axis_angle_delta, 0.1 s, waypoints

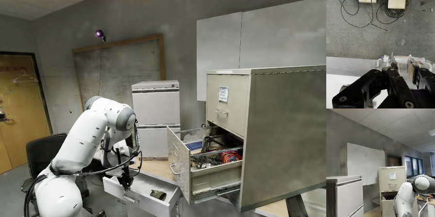R 436 174 16, -7 -15 -99, -6 99 -15, 24. Camera -173 -562 784, 81 54 -23, 55 -84 -5

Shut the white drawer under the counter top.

position: -3.3 0.9 -3.5; rotation: 0.99 -0.03 -0.11 3.3; gripper: 1.4
